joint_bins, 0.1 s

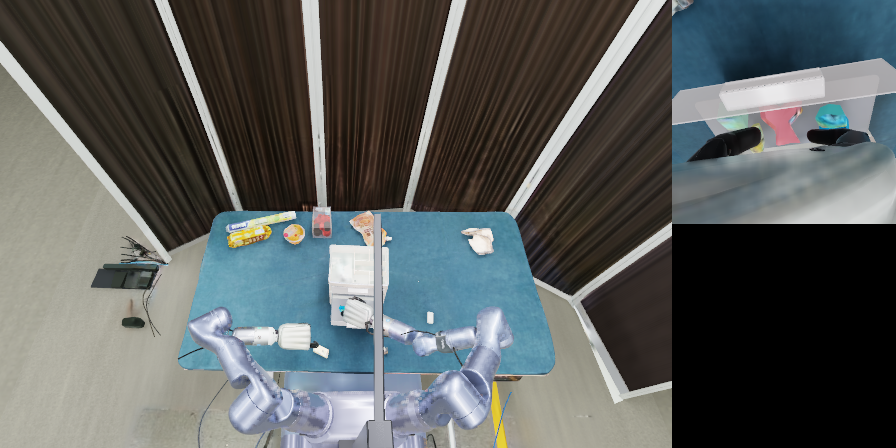R joints 46 -92 18 -103 -64 33 -104, 346 -17 114, 34 -5 -94, 23 97 3, 41, tips -3 92 117, -15 126 139, -22 85 85, -38 77 76, -54 79 68. L joints -50 -87 33 -60 119 93 14, 243 161 107, 10 -27 -96, -13 -96 26, 47, tips -5 88 120, 8 127 142, 19 82 84, 31 76 70, 49 80 63. Camera -117 45 1411, 54 1 -84, 0 -100 -1

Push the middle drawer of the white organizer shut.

130 132 128 122 134 129 124 116 128 128 128 128 128 128 128 128 128 128 128 128 128 128 128 128 128 128 128 128 128 128 126 128 128 128 128 128 128 128 128 128 128 128 128 128 128 128
